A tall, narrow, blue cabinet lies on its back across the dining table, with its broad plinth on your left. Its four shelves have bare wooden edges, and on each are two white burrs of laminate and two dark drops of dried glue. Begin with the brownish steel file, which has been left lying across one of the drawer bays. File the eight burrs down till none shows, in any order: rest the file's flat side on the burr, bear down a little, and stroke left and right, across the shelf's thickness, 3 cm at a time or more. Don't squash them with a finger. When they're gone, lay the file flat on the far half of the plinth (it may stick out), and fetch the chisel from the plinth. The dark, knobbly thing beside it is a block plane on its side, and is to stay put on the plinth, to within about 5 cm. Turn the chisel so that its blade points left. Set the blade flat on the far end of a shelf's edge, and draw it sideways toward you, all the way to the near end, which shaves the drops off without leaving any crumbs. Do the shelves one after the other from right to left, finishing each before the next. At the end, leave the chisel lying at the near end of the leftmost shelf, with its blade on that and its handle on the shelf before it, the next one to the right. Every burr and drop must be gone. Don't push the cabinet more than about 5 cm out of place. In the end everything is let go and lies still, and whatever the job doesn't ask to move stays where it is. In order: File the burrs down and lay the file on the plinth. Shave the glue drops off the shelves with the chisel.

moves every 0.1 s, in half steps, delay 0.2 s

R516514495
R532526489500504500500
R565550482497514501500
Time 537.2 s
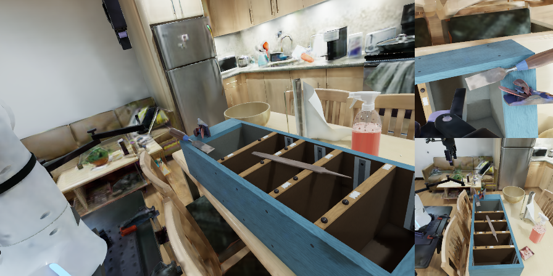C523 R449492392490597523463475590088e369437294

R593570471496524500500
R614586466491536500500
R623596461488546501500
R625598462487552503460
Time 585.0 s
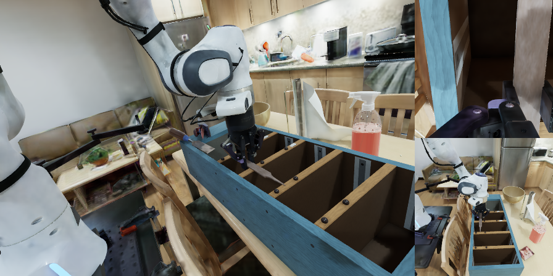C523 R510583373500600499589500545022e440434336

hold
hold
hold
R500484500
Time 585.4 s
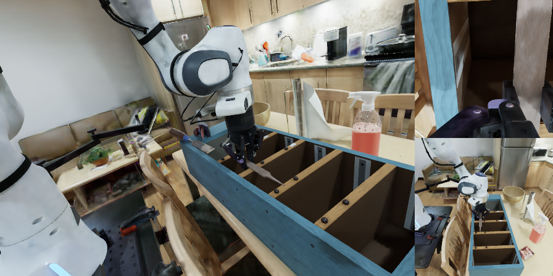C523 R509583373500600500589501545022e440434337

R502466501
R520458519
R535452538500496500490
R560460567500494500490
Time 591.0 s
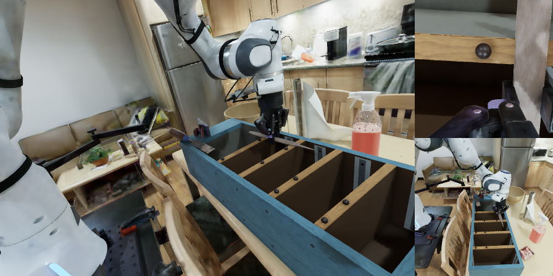C523 R537584402499600501584501554022e457450349

R521516459
R521512455
R520516456
R517514462
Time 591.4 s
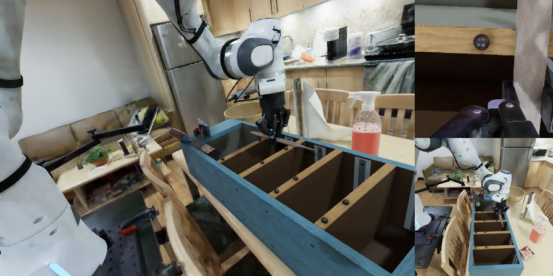C523 R538584399499600500585501552022e457450348

R512512468
R510512471
R508514475
R509514473
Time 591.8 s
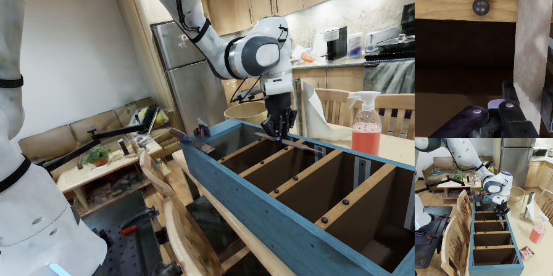C523 R541584395499600500585500552022e458450347

R509516473
R507518477
R505518480
R503520486
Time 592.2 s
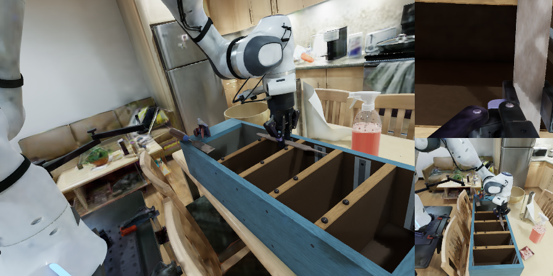C523 R542584393499600500585500552022e459450346

R502516487
R501516489
R500500500
hold
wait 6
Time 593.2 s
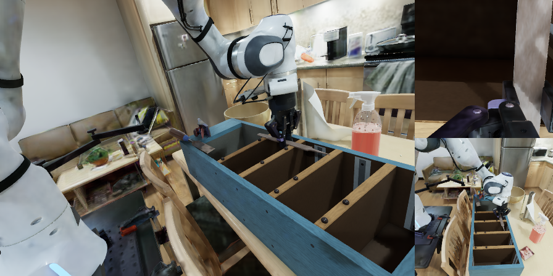C523 R543584392499600500585500552022e459450346

hold
hold
hold
hold
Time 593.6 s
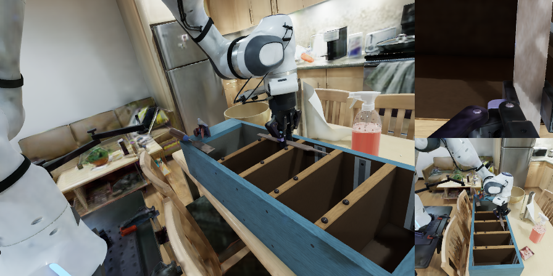C523 R543584392500600500585500553022e459450346

hold
hold
hold
hold
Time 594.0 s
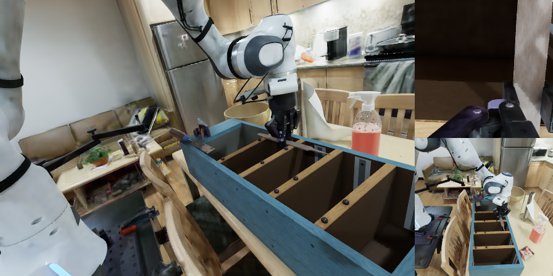C523 R543584392499600500585500552022e458450346

R500478500
R500456500
R494426508
R486400515
R463404551
R442418583499502502490
R423448611
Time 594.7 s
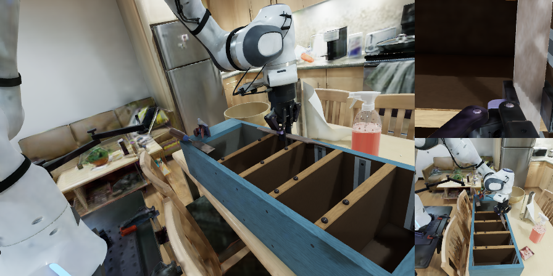C523 R543576394500600501585500553022e456448346

R415472627499508502490
R414484629497508501490
R420490627497508501490
R425490626498508499490
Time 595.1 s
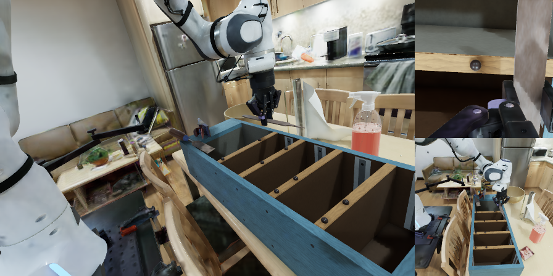C523 R533569411499600501584500554022e450445350

R431492627498508499490
R435496628496508498490
R437498629496508498490
R440500631496508498490
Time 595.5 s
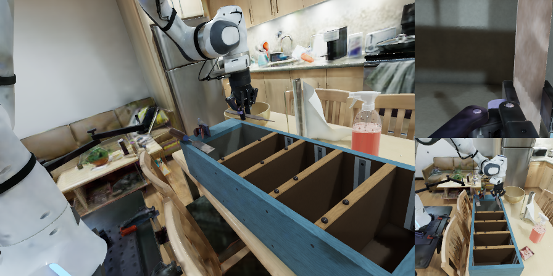C523 R517567434499600502585500552022e446446357

R442502632495508497490
R452516617495506497490
R462528606495506497490
R484546571496506496490
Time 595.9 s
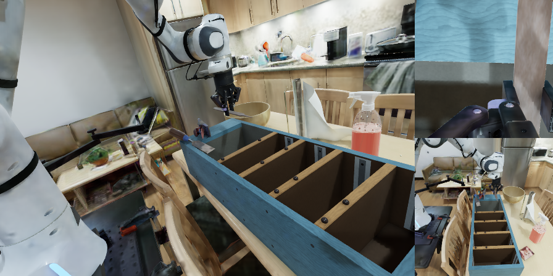C523 R505567454498600502586500551022e444450365

R502556541496506496490
R516554517496504496490
R523548507497504496490
R523534507498504495490
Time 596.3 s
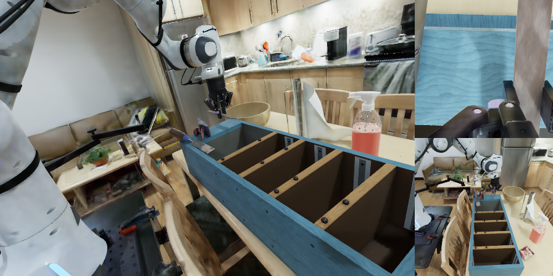C523 R500573462497600501586502551022e444455371

R523524507501504494490e504520513
R523514507502504492490e502512510
R521506508502504492490
R515500510503504495490
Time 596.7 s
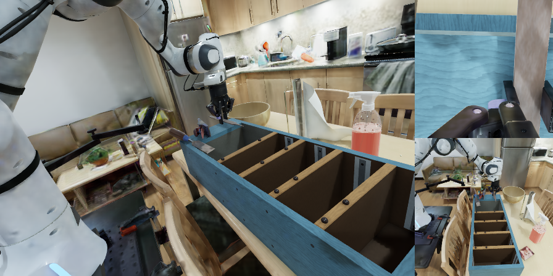C523 R500579462497600500586503551022e446459373

R512498511503504495490
R513498509502504496490
R512500508502504496490
R510500507
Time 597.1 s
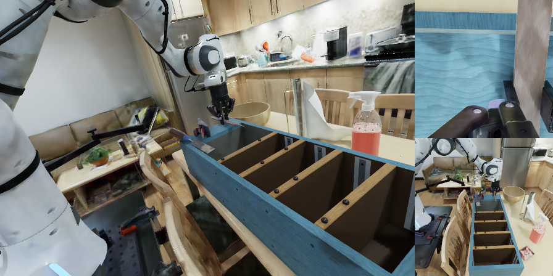C523 R501580462498600500586502551022e445459374

R508502506
R505502503
R504502500
hold
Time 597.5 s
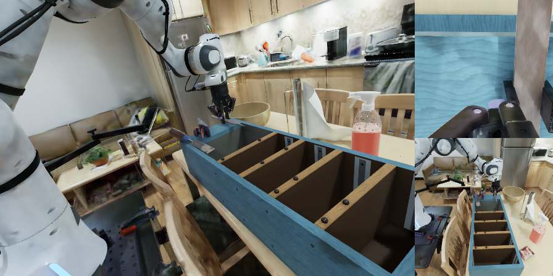C523 R502579463499600501587501549022e446460374

hold
hold
hold
hold
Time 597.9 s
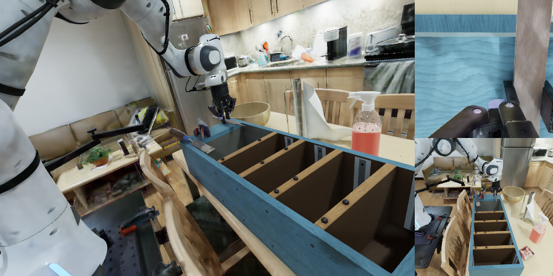C523 R503580463499600500587500549022e446460374

R498500499500500500521
R498500499500500500521
R498500499500500500521
R498500499500500500520
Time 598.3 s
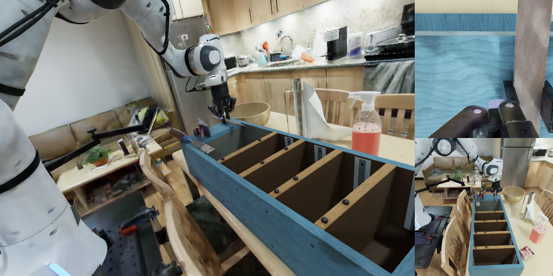C523 R503580463499600500587500549022e446460374

R498500499500500500512
hold
hold
hold
